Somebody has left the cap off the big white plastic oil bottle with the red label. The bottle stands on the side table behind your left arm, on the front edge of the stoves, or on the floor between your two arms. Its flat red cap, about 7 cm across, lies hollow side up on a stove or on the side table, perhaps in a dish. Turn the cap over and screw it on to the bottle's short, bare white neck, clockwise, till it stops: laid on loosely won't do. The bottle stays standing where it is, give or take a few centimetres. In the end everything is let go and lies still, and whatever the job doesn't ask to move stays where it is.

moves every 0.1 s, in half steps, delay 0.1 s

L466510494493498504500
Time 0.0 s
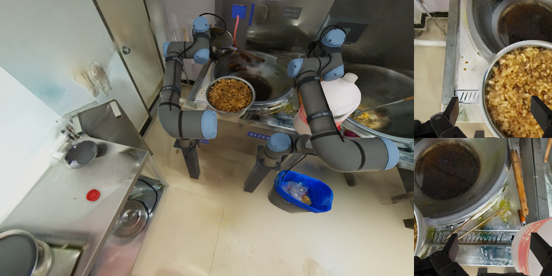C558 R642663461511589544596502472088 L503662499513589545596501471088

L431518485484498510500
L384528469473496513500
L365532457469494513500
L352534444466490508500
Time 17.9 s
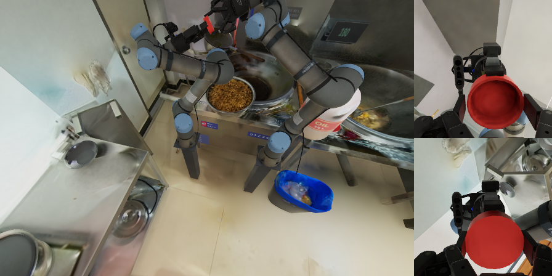C558 R501588451412545489542568441068 L504586451589455511481443420085

hold
hold
hold
hold
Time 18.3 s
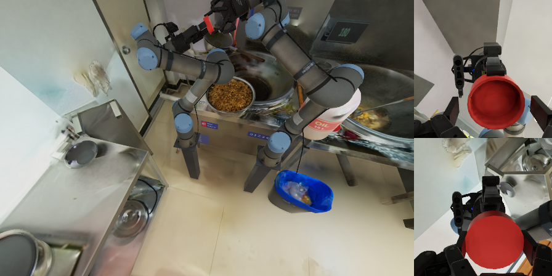C558 R501588451411545489542568441068 L504586452588455511481443420087

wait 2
R530486503
R560470508
R609462514495506496490
R633466516488510492490
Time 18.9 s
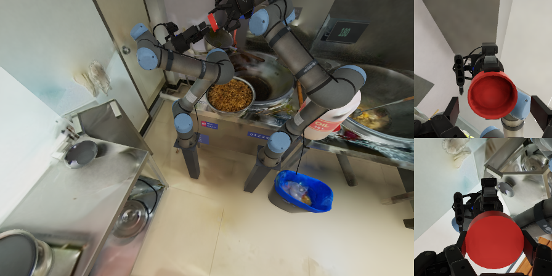C558 R511584453412546489543567439068 L504586452589455511481443420087

R651496511474522482490
R649520506465530477490
R649540497460536473490
R650540494462538474490
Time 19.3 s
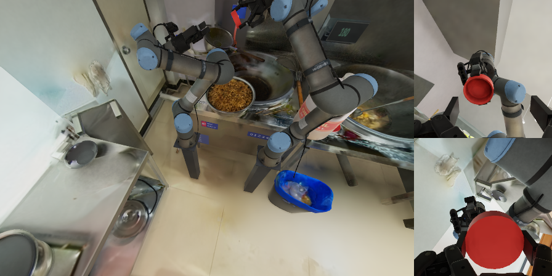C558 R538587455417556493538547420068 L504586452589455511481443420087

R650542489466538475490
R648544487470540474490
R648546487474540475490
R648546487478540475490
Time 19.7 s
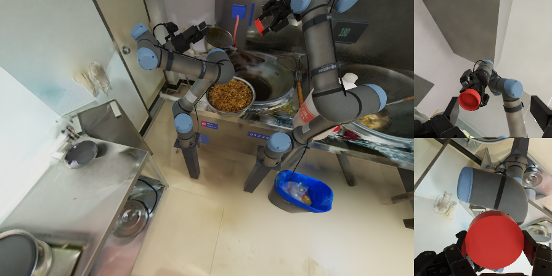C558 R566595453427568500522523405068 L504586452589455511481443420087

R648546489483540474490
R648546489484540470490
R650546489487538469490
R650546487487538469490
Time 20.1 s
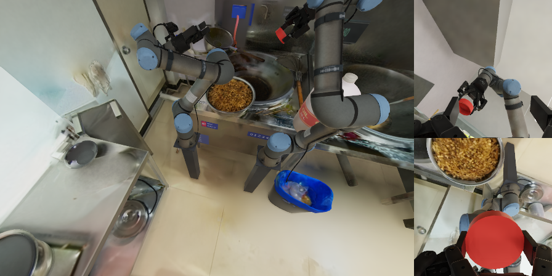C558 R593604451442581509499510401068 L504586452589455511481443420087

R650544487488536469490
R649542485488534469490
R650538483489532467490
R650538481487530467490
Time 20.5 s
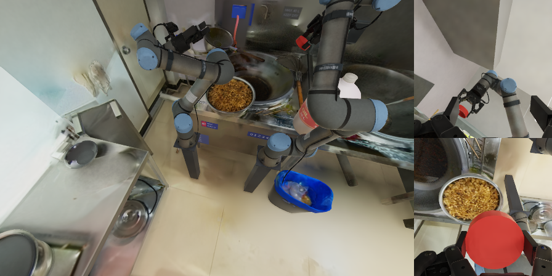C558 R621612448461591513479505402068 L504586452589455511481443420087

R653534478485530468490
R652534475485530468490
R651530471484528470490
R650530468484526470490
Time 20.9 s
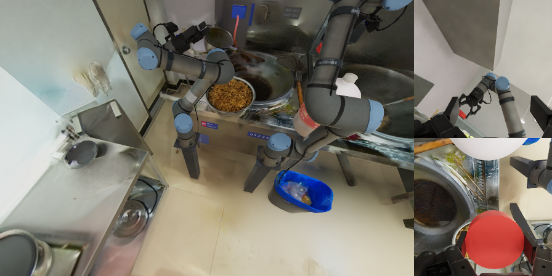C558 R649618444483598509461502408068 L504586452589455511481443420087

R628524470485522474490
R606518474486518479490
R570510482490512486490
R550508486492508491490
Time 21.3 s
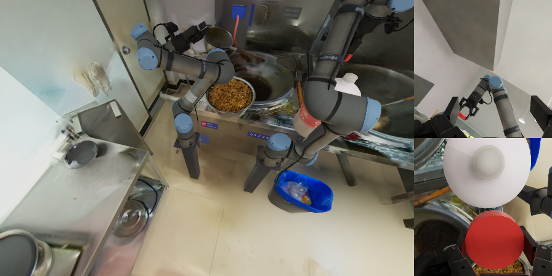C558 R670622439498600501450499413068 L504586452589455511481443420087

R521502492497502495490
R509500497
hold
hold
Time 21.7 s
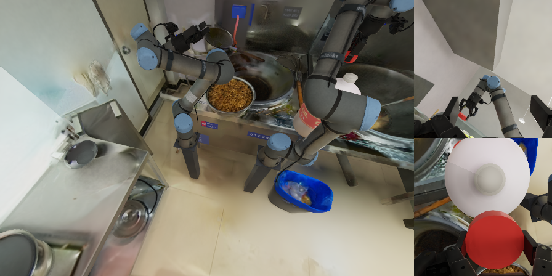C558 R672623438499600499449499414068 L504586452589455511481443420087

hold
R518514489
R538530478
R559550464
R565556459
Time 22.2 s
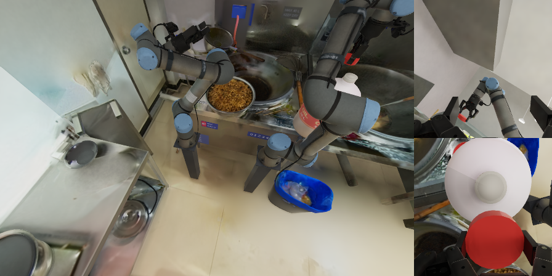C558 R678627435500600500449500414068 L504586452589455511481443420087

R560552462
R549542469
R526532485
R511530493
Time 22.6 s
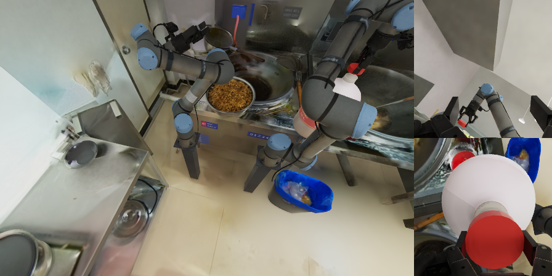C558 R687636429500600500449500414068 L504586452589455511481443420087

R500524500
R500524500
R500520500
R500518500
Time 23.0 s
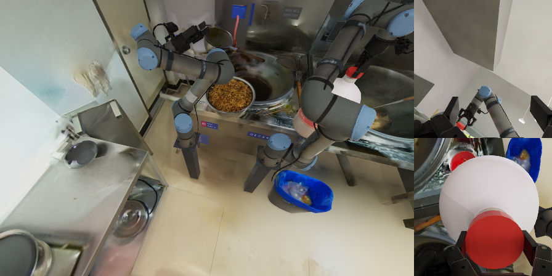C558 R687640429500600500449500414068 L504586452589455511481443420087

R500514500
R500514500
R500514500
R500512500
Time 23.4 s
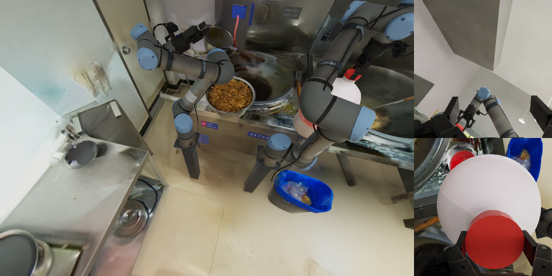C558 R688643429500600500449499414068 L504586452589455511481443420087

R500508500501500498514
R500504500501500498510
R500502500500500500510
R498502499500500500505
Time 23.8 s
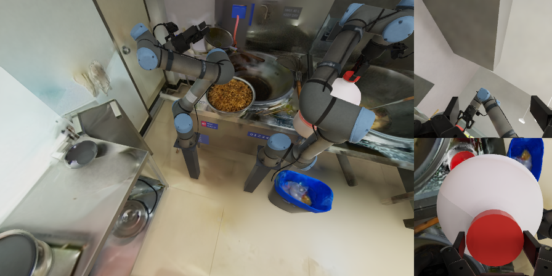C558 R688644429500600500449500414079 L504586452589455511481443420087

R500506500
R500508500
R502508501
R500506500
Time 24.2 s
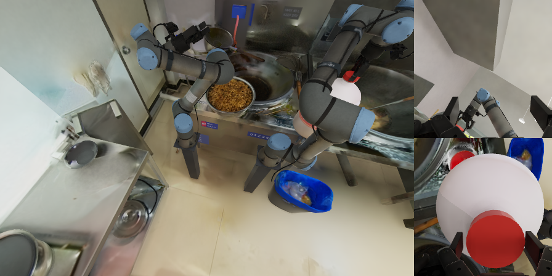C558 R687645429500600500449500414078 L504586452589455511481443420087

hold
hold
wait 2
R501500498500504500492
R501500496500506500492
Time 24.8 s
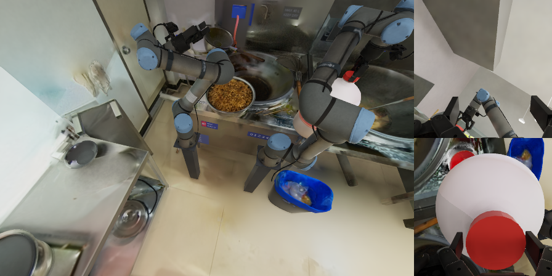C558 R688645429500600500449500414077 L504586452589455511481443420087

R501500496500506500460
R501500498500504500460
R500500500500504500460
R500502500499504502460
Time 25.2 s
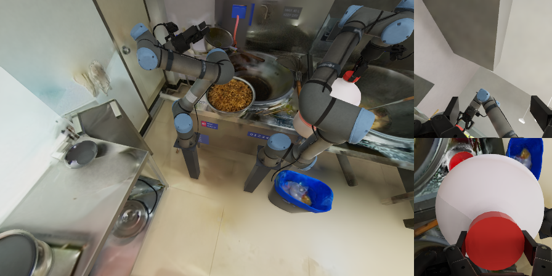C558 R688645429501600500446500416068 L504586452589455511481443420087

R500502500499540502460
R500502500499576502490
R500500500500602500490
R500500500500602500490
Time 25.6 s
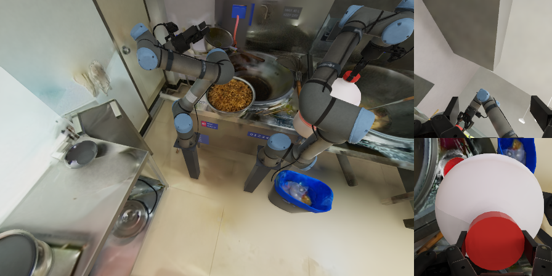C558 R688645429500600500418500442068 L504586452589455511481443420087

R500500500500566500490
R500500500500532500490
R500500500500506500514
R500500500500506500510
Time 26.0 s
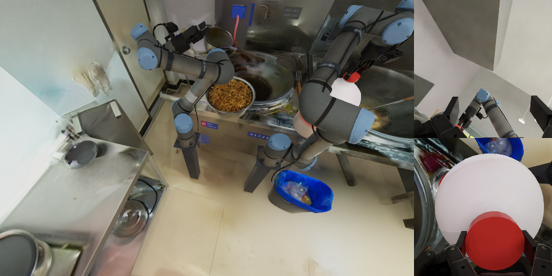C558 R688645429500600500405500469068 L504586452589455511481443420087

R500500500500504500510
R500500500500502500505
hold
hold
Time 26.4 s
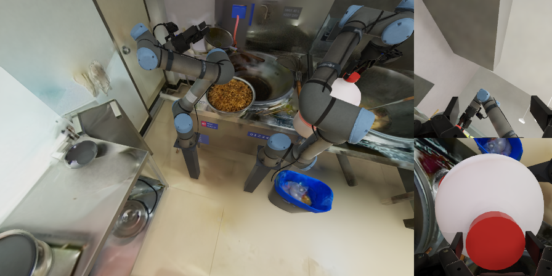C558 R688645429500600500405500470078 L504586452589455511481443420087

hold
R500500500500502500492
R500500500500504500492
R500500500500506500460
R500500500500506500460
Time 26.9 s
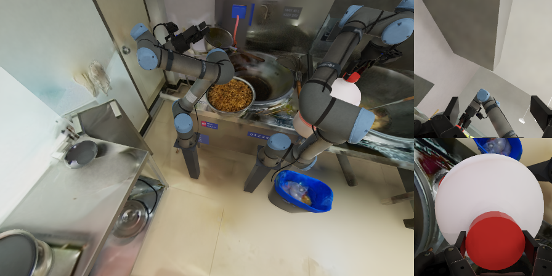C558 R688645429500600500404500472069 L504586452589455511481443420087

R500500500500504500460
R500500500500504500460
R500500500500540500460
R500500500500576500490
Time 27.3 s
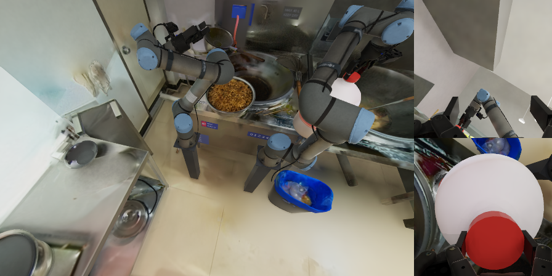C558 R688645429500600500402500479068 L504586452589455511481443420087

R500502500500602500490
R500502500500602500490
R500500500500566500490
R500498500500530500490
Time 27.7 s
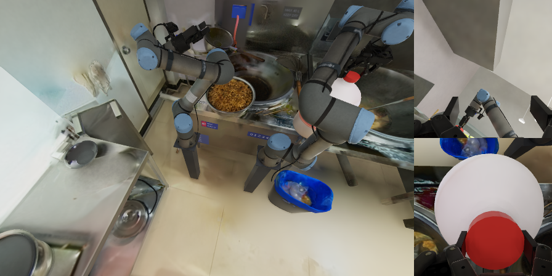C558 R688646429500600500408500540068 L504586452589455511481443420087

R500498500500504500514
R500498500500506500510
R500498500500504500510
R499500502500502500506
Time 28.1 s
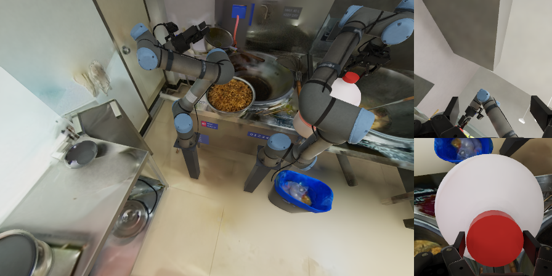C558 R688646428500600500409500542079 L504586452589455511481443420087

hold
hold
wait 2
R500500500500502500493
R498500499500504500493
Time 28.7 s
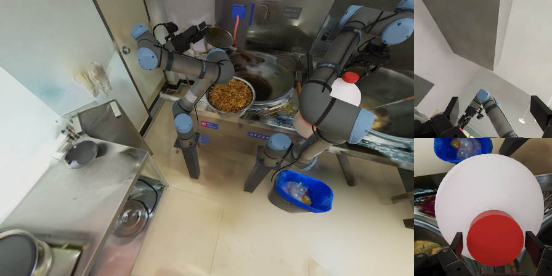C558 R688646429500600500409500542078 L504586452589455511481443420087

R498500499500506500490
R498500499500506500500
R500498500500506500494
R500498500500506500500
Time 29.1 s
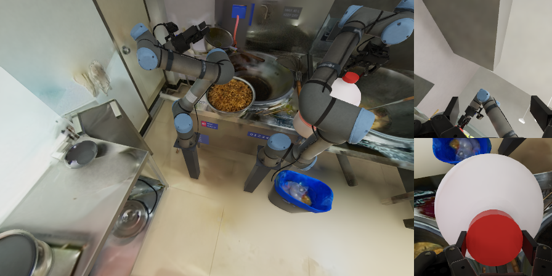C558 R687646429500600500411500546068 L504586452589455511481443420087

R500498500500508500460
R498498499500508500460
R498498499500504500460
R500498500
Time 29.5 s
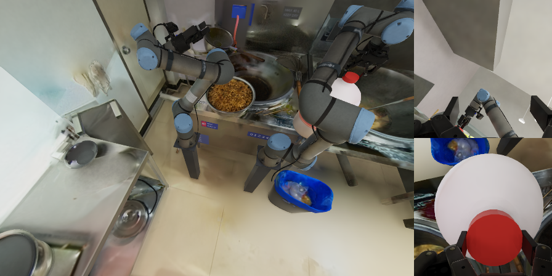C558 R687645429500600500413500549067 L504586452589455511481443420087

R501500498
R501500498
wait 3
R500500500500516500490
R500500500500532500490
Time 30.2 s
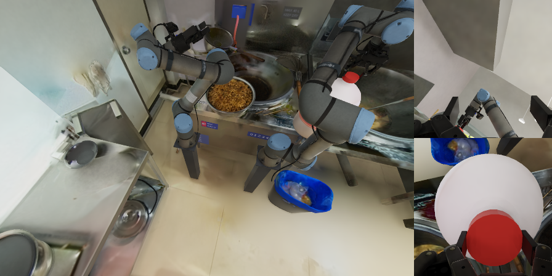C558 R687645429500600500414500551067 L504586452589455511481443420087

R500500500500562500490
R498500499500580500490
R498500499500594500490
R498500499500592500490
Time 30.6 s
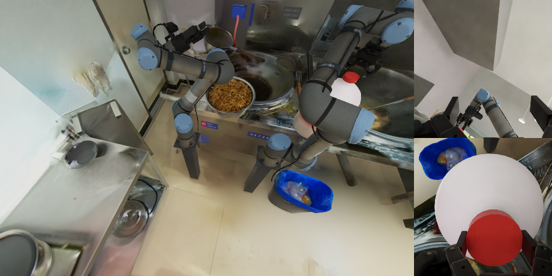C558 R687645429500600500446500584067 L504586452589455511481443420087

R500500500500574500490
R499502502500556500490
R499502502500544500490
R498500501500544500490
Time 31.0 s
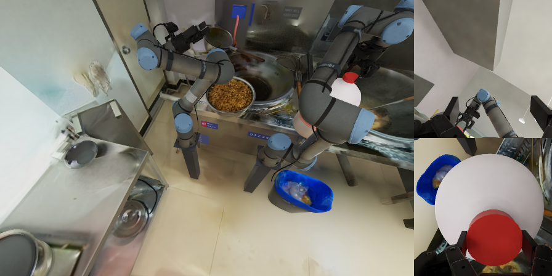C558 R688645429500600500485500599067 L504586452589455511481443420087

R498500499500542500490
R498500499500542500490
R500500500500542500490
R499500502500544500490
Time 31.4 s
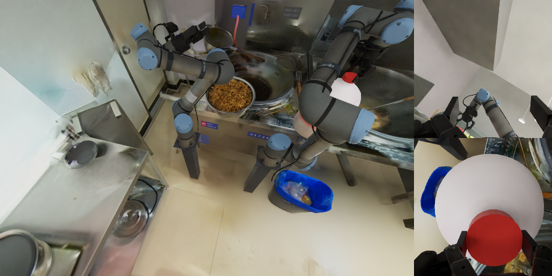C558 R687645429500600500512500599067 L504586452589455511481443420087

R499500502500542500490
R499500502500538500490
R500500500500534500490
R500500500500532500490
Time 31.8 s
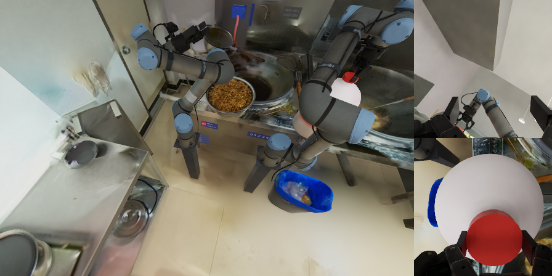C558 R687645429500600500537500593067 L504586452589455511481443420087

R500500500500530500490
R500500500500528500490
R500500500500526500490
R499500502500526500490
